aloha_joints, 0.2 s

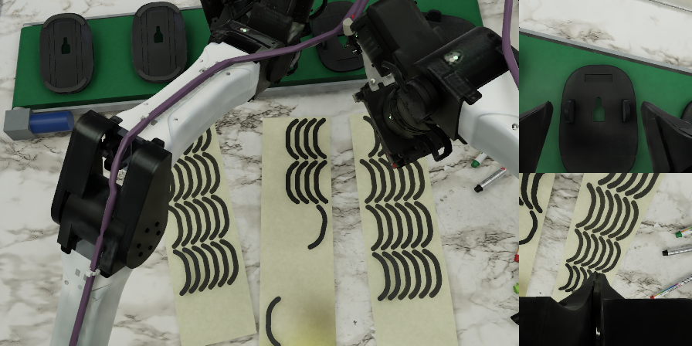R joints 34 106 95 -61 4 8, 324 -93 141, 29 13 -95, 43 -90 0, 0. L joints -29 136 110 -17 -41 -31, 570 107 77, 81 31 -51, 35 -94 -1, 86. Camera 4 0 852, 38 10 -92, 4 -99 -9
[-0.497, 2.371, 1.922, -0.290, -0.711, -0.541, 0.99, 0.601, 1.847, 1.656, -1.069, 0.063, 0.133, 0.00]

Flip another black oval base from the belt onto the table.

[-0.498, 2.392, 1.901, -0.257, -0.710, -0.549, 1.00, 0.601, 1.847, 1.656, -1.069, 0.063, 0.133, 0.00]
